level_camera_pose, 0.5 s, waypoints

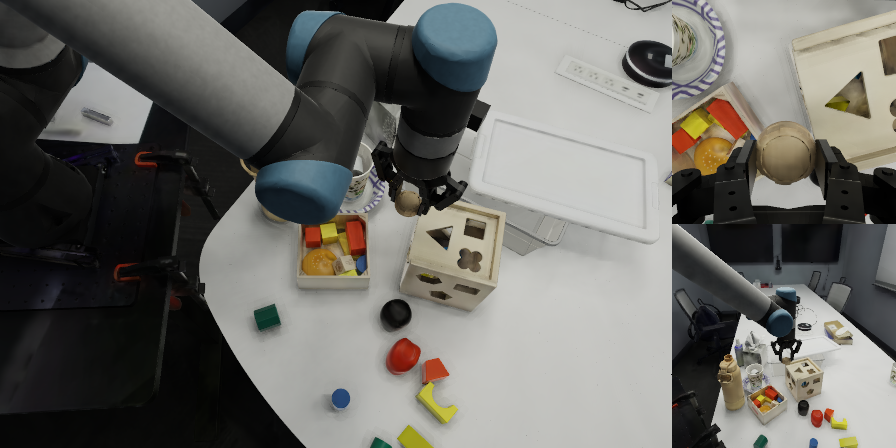R 109 563 327, 0 100 0, 84 0 -54, 36. Camera 791, 0 89 45, 100 0 0
R527641332500600500584500446036

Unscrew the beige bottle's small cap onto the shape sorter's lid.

R537652321500600501596500471000
